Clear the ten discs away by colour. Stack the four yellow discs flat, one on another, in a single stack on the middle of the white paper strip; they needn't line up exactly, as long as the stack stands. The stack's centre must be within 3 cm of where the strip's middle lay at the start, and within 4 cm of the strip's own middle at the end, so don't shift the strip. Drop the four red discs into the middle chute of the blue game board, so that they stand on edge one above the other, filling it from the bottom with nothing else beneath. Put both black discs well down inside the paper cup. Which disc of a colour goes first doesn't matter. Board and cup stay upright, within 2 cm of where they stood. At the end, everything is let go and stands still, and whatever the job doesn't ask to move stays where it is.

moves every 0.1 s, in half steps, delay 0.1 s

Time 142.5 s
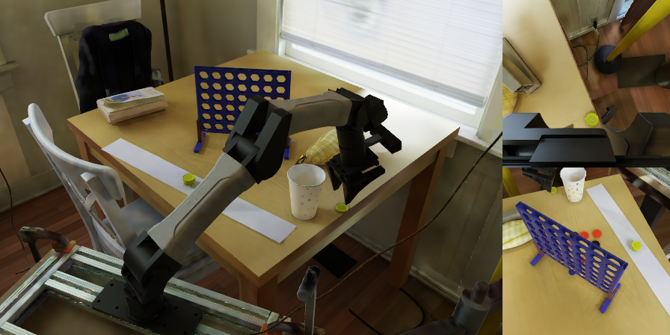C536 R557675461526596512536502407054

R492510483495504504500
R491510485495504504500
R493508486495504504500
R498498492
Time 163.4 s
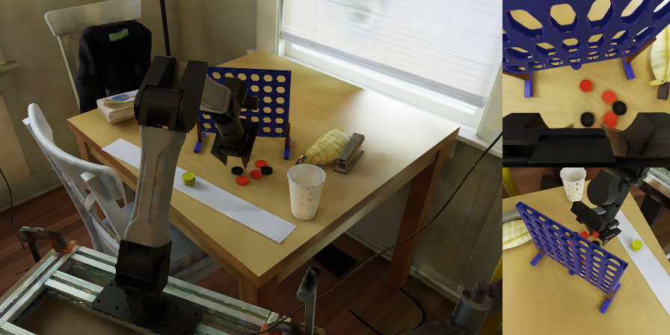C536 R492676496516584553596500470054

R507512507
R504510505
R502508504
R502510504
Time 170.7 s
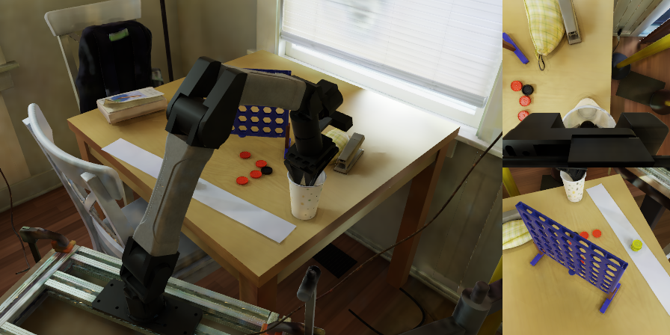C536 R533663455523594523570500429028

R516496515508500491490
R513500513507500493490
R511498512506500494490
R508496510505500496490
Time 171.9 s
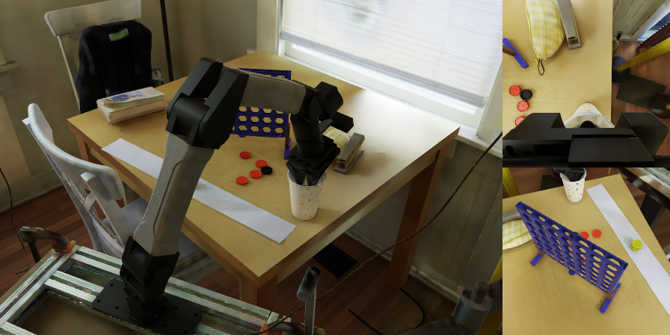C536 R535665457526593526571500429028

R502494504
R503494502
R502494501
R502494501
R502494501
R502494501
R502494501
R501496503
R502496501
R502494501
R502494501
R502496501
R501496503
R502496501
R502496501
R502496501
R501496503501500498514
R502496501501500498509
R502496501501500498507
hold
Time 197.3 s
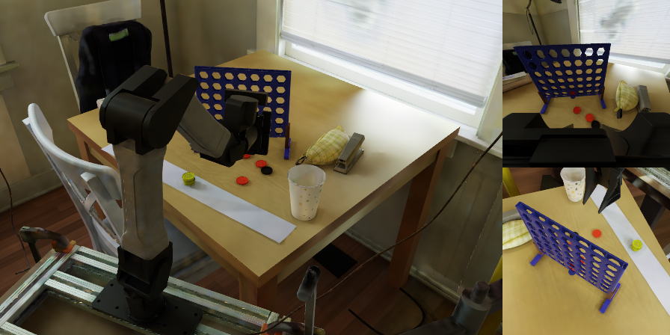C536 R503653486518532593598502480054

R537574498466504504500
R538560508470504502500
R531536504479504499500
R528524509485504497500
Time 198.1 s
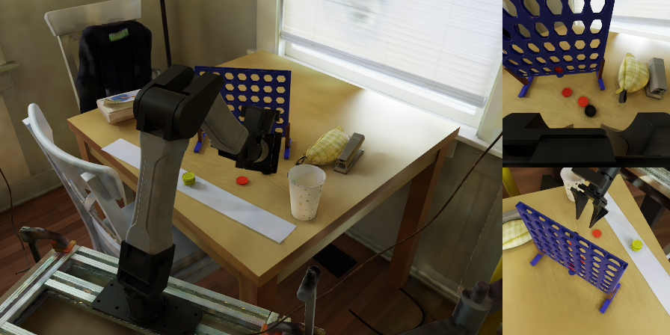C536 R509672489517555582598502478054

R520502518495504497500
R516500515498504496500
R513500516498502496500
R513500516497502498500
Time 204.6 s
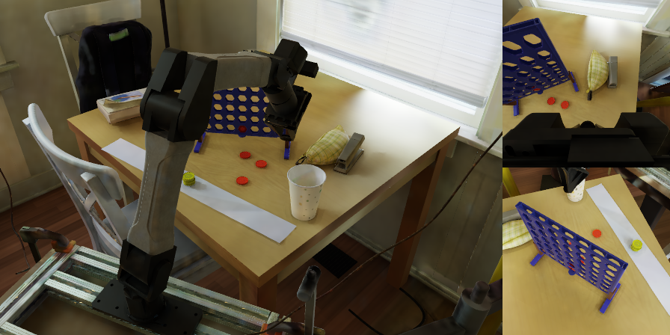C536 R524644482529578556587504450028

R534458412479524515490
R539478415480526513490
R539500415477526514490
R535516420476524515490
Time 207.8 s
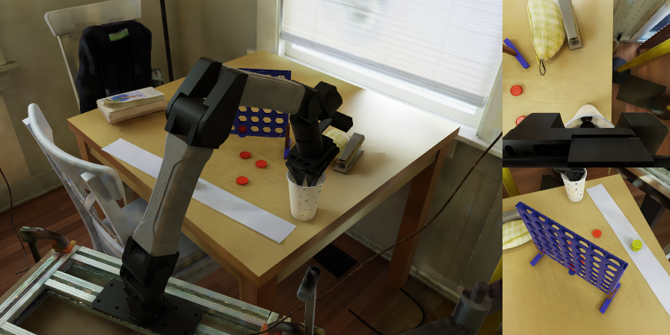C536 R534664457526593527571500429028

hold
hold
hold
R498500499500500500514
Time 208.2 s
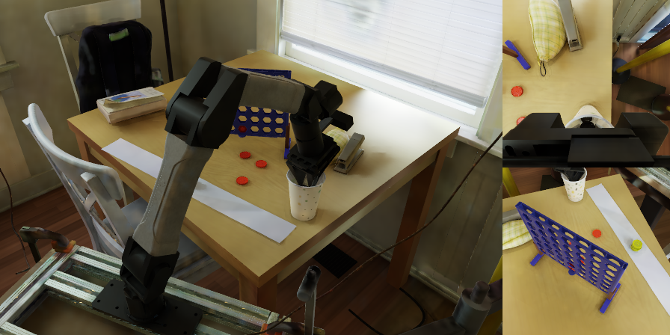C536 R535664457526593527571500429028

R498500499500500500509
R498500499500500500507
hold
hold
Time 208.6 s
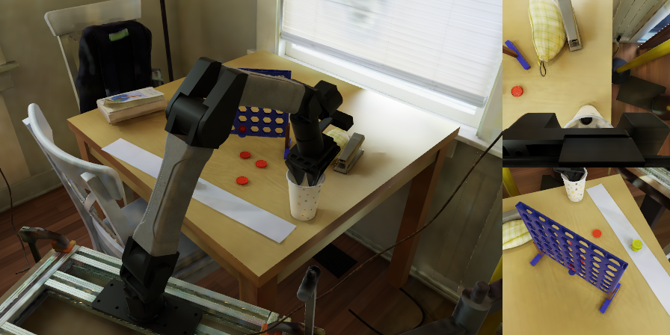C536 R535664457526593527571500429035

hold
hold
R498474499500500500494
R498450499500500500494
R496408499
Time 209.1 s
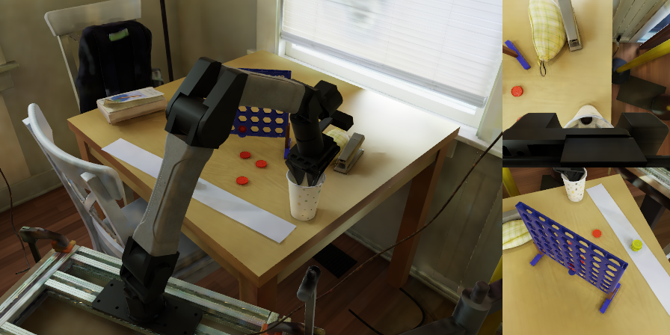C536 R535663457526593527571500429029

R494376498500498500500
R453378505496492502500
R412396507491484506500
R382448504488480511500
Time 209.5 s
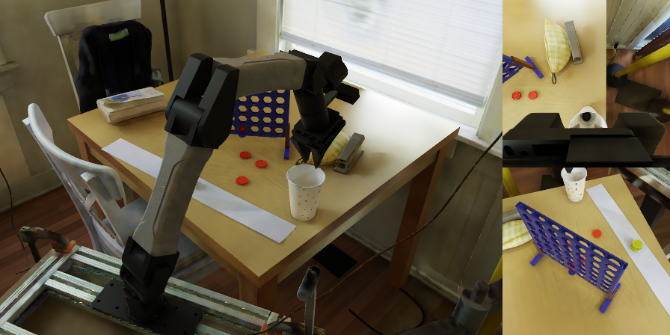C536 R536647460529591529571500430029

R372482505488480511500
R388502503490482508500
R426506492491490506500
R438514500495490504524
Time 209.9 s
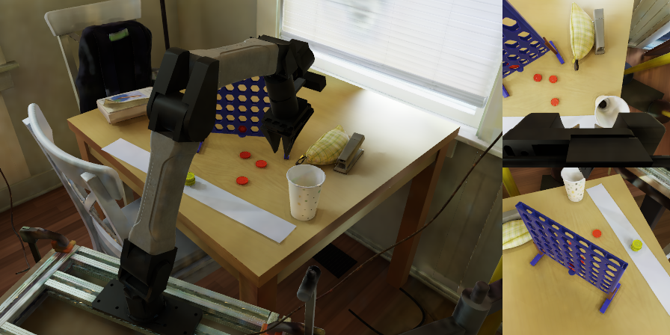C536 R518645464521594528579500439029

R440522508497488501524
R429532513497486501513
R444518516500488500500
R452518526504486498500
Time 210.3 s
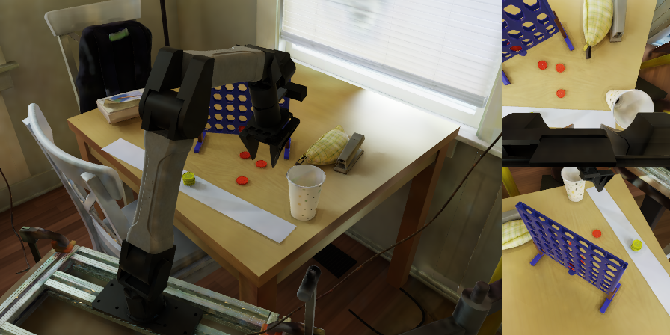C536 R506653466515596523584500446053

R459524530504486498500
R453542532501484498500
R463534524501488498500
R465548532500486500500
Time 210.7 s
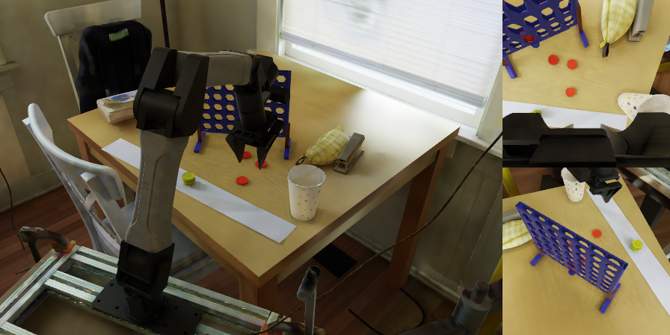C536 R501656469514596526587500451053

R473562537496486502500
R473574542493484503500
R478564531493486503500
R488542537500488500500
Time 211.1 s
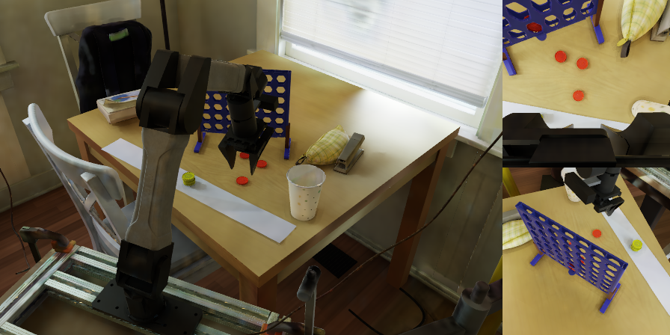C536 R496666474511597524590500456053

R500522543504490498500
R508516546507490497500
R507518540504490498500
R502520530500490500500
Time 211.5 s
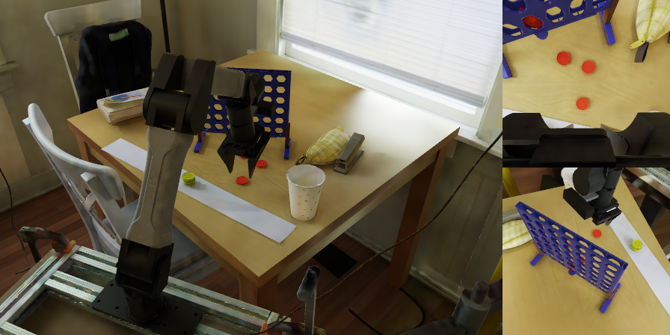C536 R496671480511596524591500459053

R499516523500490500500
R499514521500490500500
R495512518500490500500
R496512521500492500500
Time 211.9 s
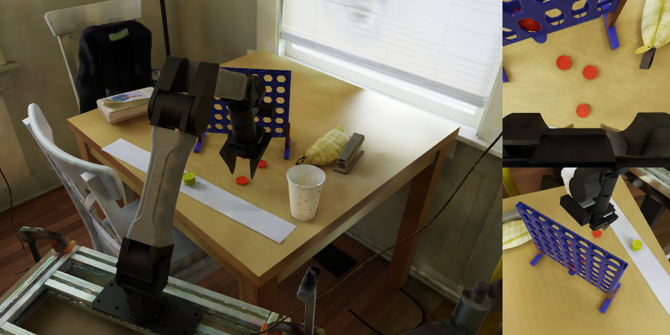C536 R497674482511596524592500460053

R496512521500492500500
R495510516499492502500
R496506509499492502500
R494502506499492502500
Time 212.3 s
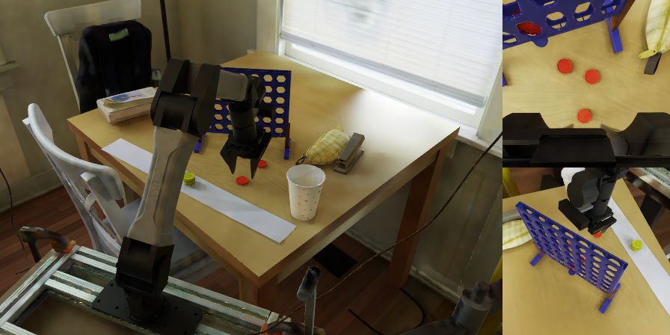C536 R497675484511596524592500461053

R493502503499492502500
R494502501499494502500
R494502501499494502500
R494502501
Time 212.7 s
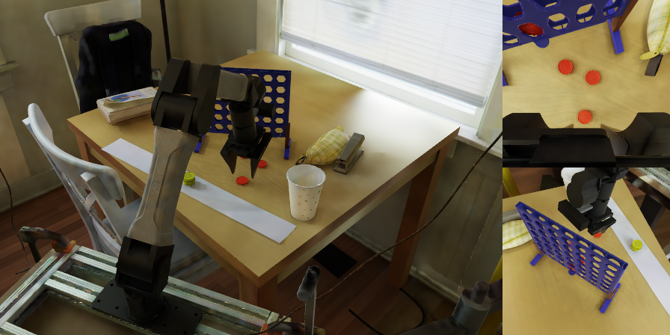C536 R497675485510596525592500462053

R494502501
R496502499
R497502498
hold
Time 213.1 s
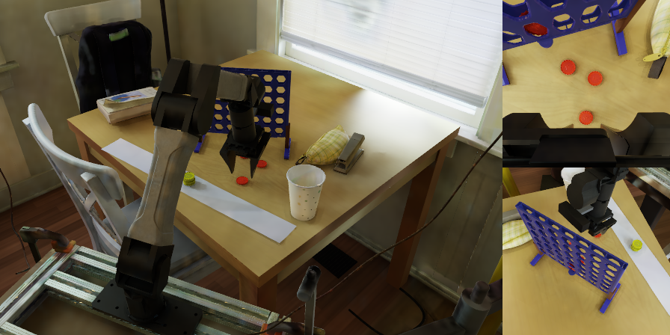C536 R496675485509596525593500464053

hold
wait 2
R501510503
R499520504
R498524506500498500500
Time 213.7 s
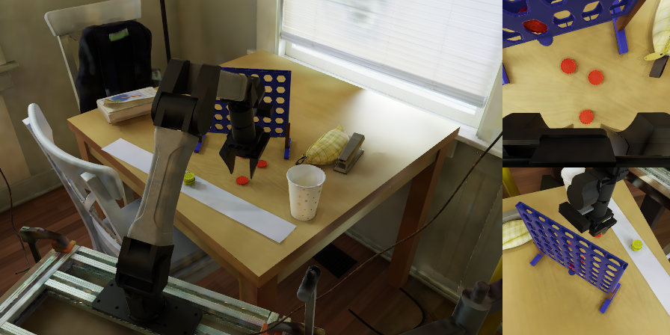C536 R496676485509597524593500464053

R499522509
R501518510
R501514510
R502514508
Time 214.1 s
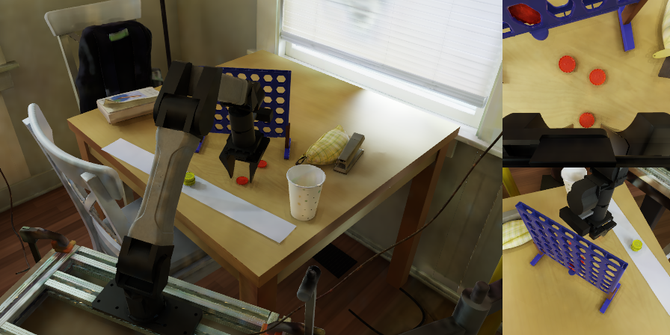C536 R496679485508597523593500464053

R502514508
R501516506
R499520502
R499524502
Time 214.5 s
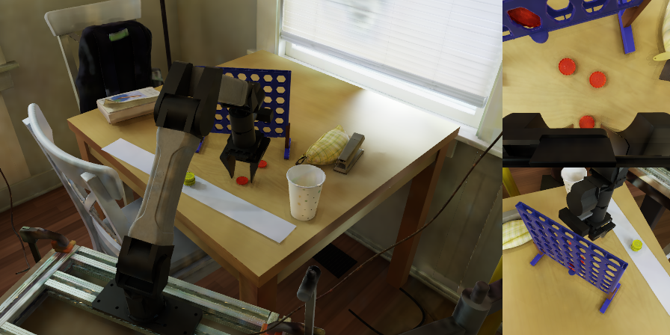C536 R496680486509597524593500464053

R498520499
R498518496
R496516495
R496514495
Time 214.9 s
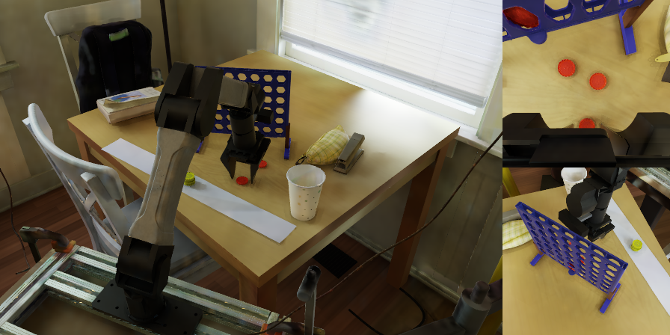C536 R496681487509597524593500464053

R496514495
R496514495
R496510495
R498506496
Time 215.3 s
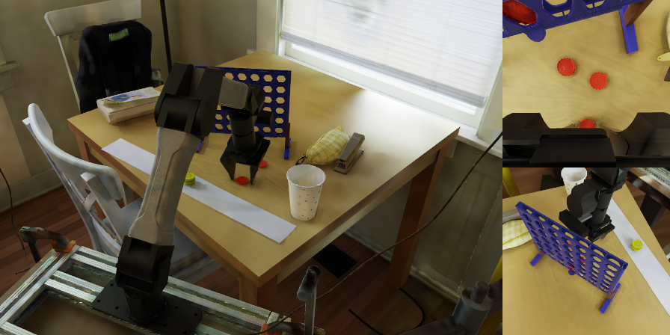C536 R496682486509597524593500464053

R498506496
R498508496500500500460
R498506496500500500460
R498506496497502501473
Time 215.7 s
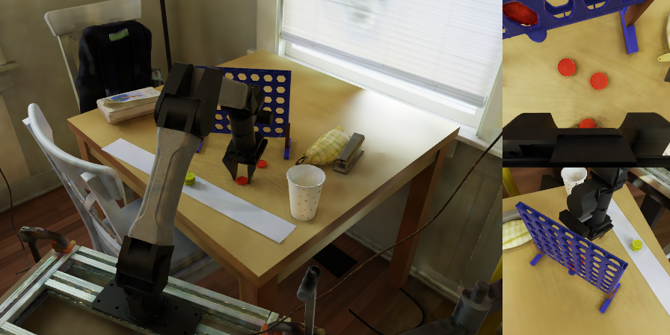C536 R496682487509596525594501465034

R499506494497502501485
R499506494497502501485
R499504494497502501485
R499504494
R500506493
R499504494
R499504494
R499504494
R499504494
R499504494
R499504494
R501458506509500497490
R506414516519500493490
R505384518527500491490
R506356520533498490490
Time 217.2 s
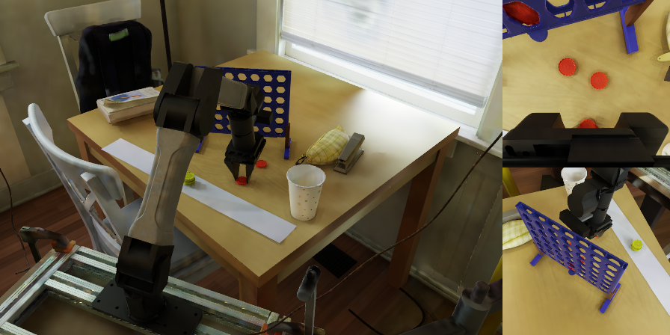C536 R496680486509596526594501465028

R506342528546496487490
R505346529555494486490
R501362527559494483490
R503372535563492484490
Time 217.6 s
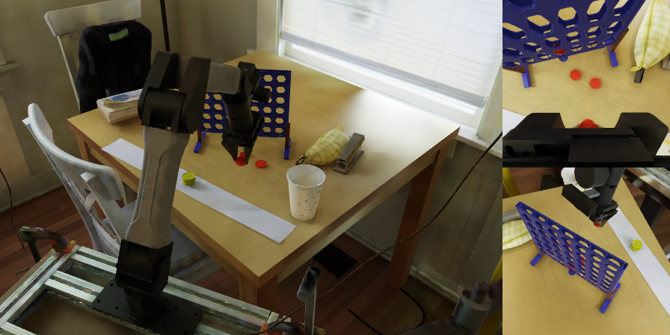C536 R495664487513591540594502465028

R507374545567492482490
R508368550570490481490
R510362554571490479490
R510358554572490478490
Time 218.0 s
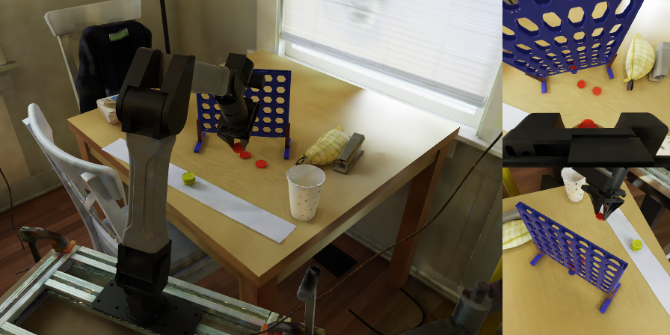C536 R494654488516578560595505468028

R508358553572490478490
R506358549572490478490
R504358548572490478490
R504356548574490479490
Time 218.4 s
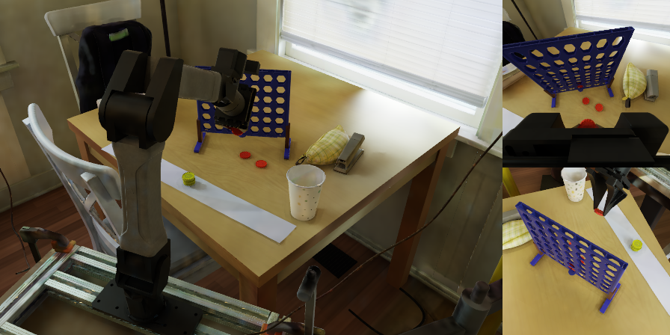C536 R494644493518559579596506473028

R504354548575490477490
R503350547575490477490
R503350547575490477490
R501346546576492478490
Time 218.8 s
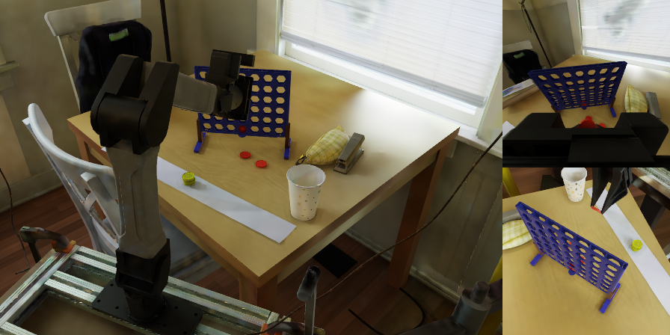C536 R493635499518536592598506479028

R500346548575492480490
R499352549575492480490
R501370558572492480490
R499392559569492483490
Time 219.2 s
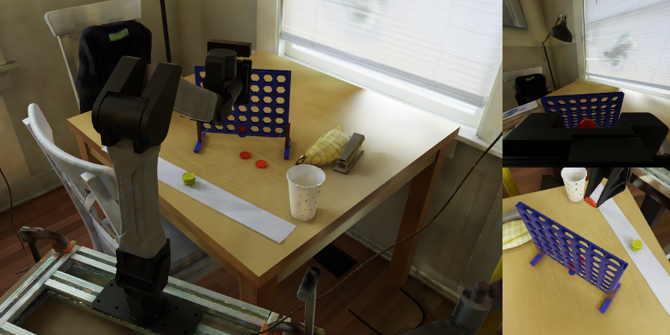C536 R495621506517505598598503483028

R498418565560492484490
R496420564555492486490
R499406552549494487490
R500400540541496488490
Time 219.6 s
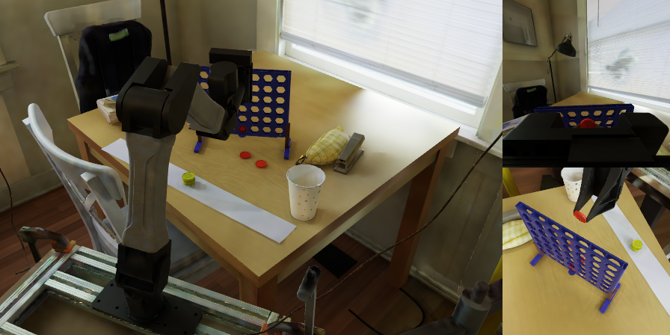C536 R495623517514488598599502486028

R500402533534496489490
R499416531527498491490
R499436528520498494490
R500450519515498495490
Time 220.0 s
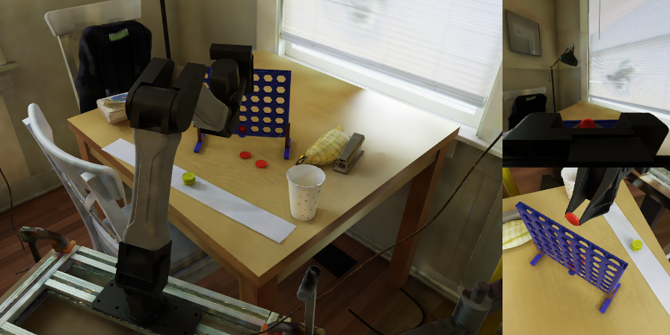C536 R496618523513477597599501487028

R501454517514498497490
R502450516515500495490
R502448518515500495490
R501450520515500495490
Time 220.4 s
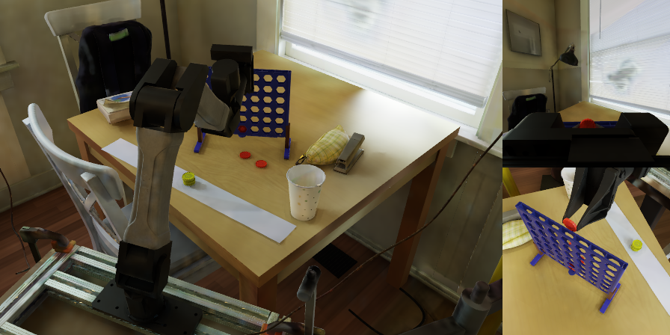C536 R496619525512477597599501488028

R501448517515498495490
R501448510512500496490
R499448504512500496490
R501448503512500496490
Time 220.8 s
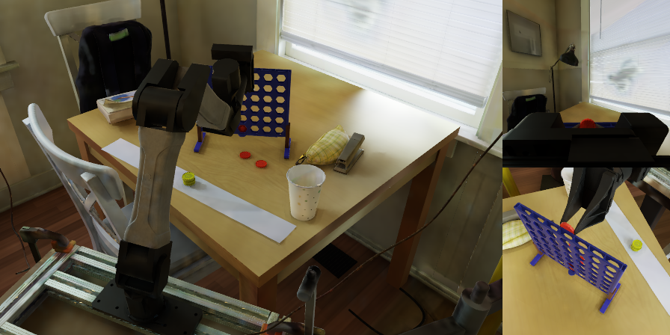C536 R496619527512476596599500488028

R501448503512500496490
R499448504512500496490
R499452502512500496490
R500464500509500497490
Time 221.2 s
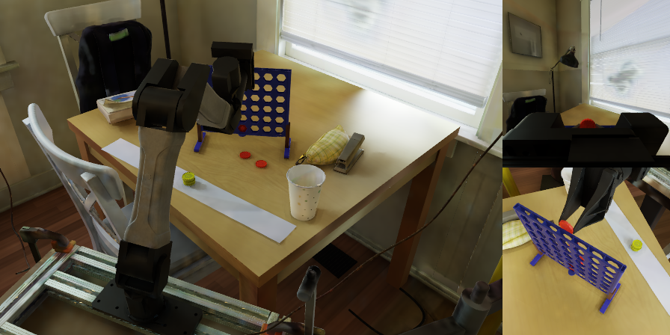C536 R496617528512474596599500488028

R499476497506500499490
R499482497
R499484497
R499486497
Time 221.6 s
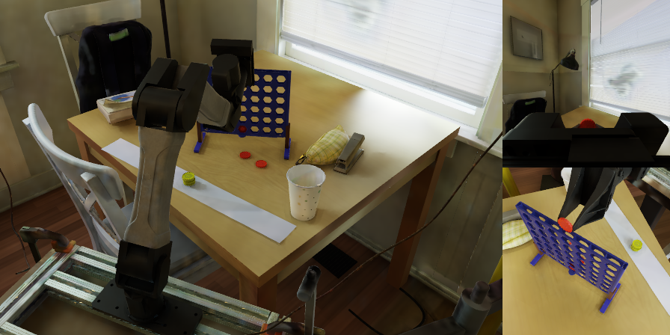C536 R496615528511473595599500488028

R499486497
R499488497
R499488497
R499488497
R499488497
R499492497
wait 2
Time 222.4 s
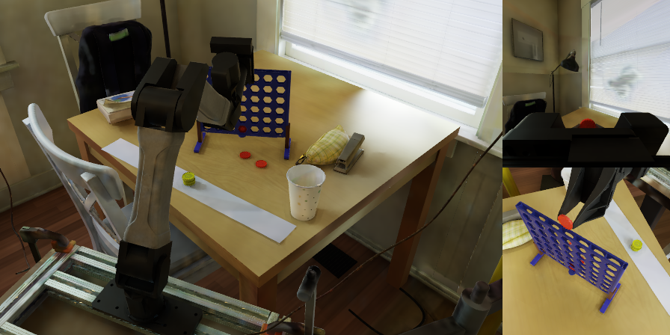C536 R496613528511471595599500488028

R500504500
R500504500
R500504500
R500504500
R500504500
R500504500
R501512503
R502520504497500501490
R502522504
R502528504494500501490
R503534507494500501490
R503534507493500503490
R503540507492500502490
R503546509492500502490
R503548509492500502490
R503546509492500502490
R503546509492500502490
R503546509492500502490
R503546509492500502490
R503546509492500502490
R503542507492500502490
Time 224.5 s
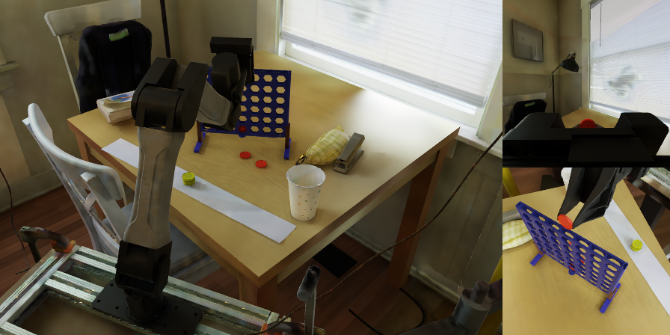C536 R496614528511471595599500488028

R501530506494500501490
R502514501
hold
hold
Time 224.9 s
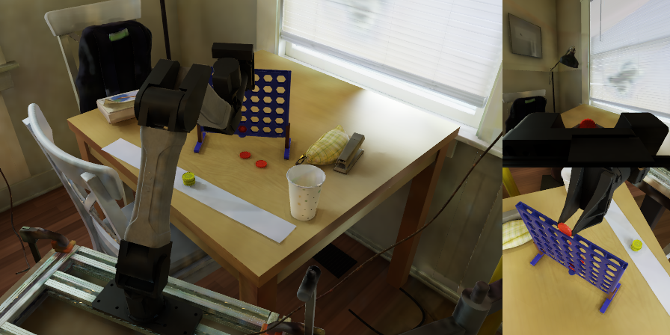C536 R496618529512474596599500488028

hold
R500502500500500500514
R500502500500500500513
R500502500500500500512
hold
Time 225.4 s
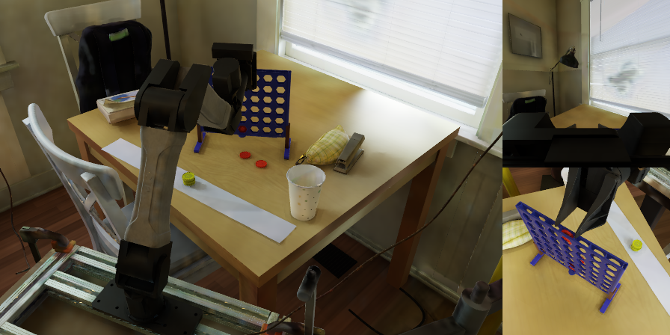C536 R496618529512474596599500488042

hold
hold
hold
hold
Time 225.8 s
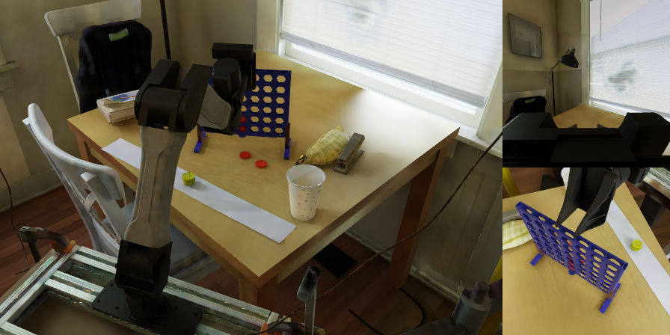C536 R496618529512474596599500488040

hold
hold
hold
R499482494503500499513
R497462491506500499513
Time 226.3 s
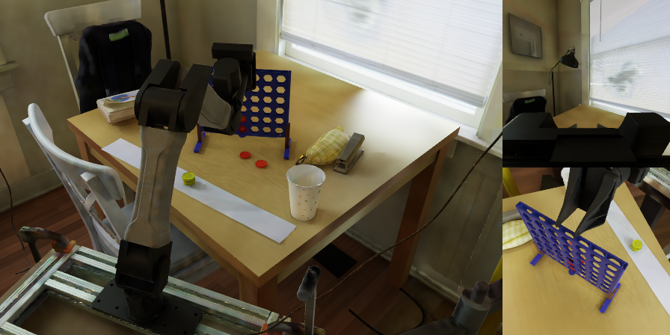C536 R496618529512474596599500488047

R494460462504500498506
R492458432
R489452421501500498500
R494462417490500501500
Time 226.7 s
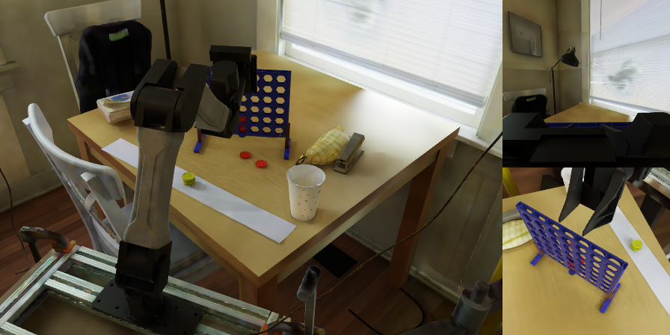C536 R495619524512476596599500488054

R504474417477502502500
R507488435477502502500
R510520440467500503500
R509554442459500504500
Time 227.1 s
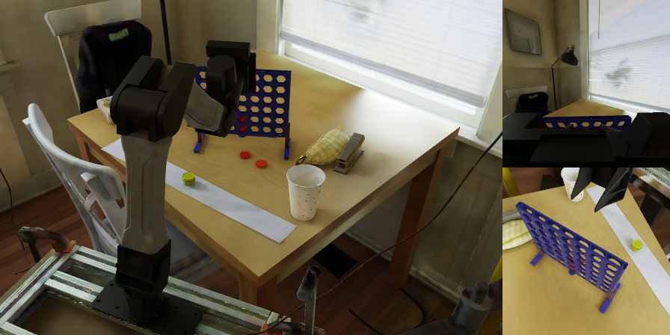C536 R495614513513482597599501487054

R507564449458500506500
R511570447455500507500
R511568447455500507500
R509554453463500505500
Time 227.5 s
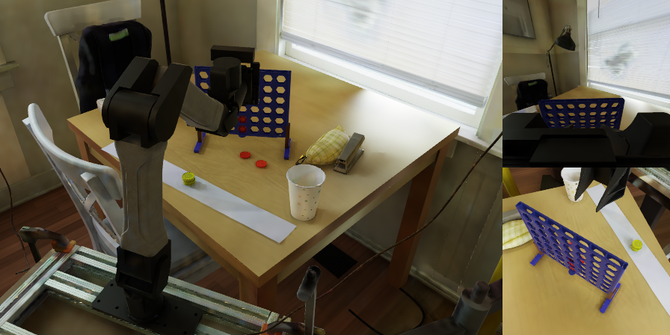C536 R497624507514501599599502486054

R510560452462500504500
R510570452456500505500
R507556457463498505500
R511558457462500504500
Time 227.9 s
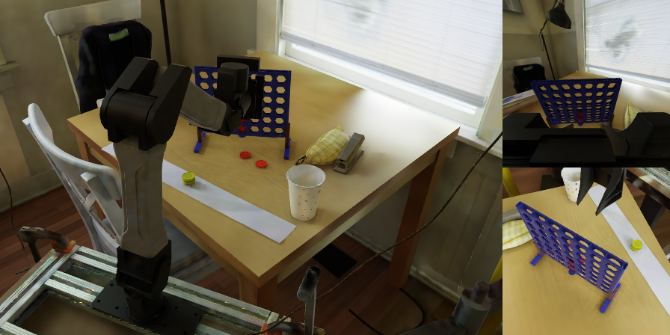C536 R499635502515520597599502484054

R515558462459500504500
R514542471467498503500
R520552477465500503500
R521572475459500504500
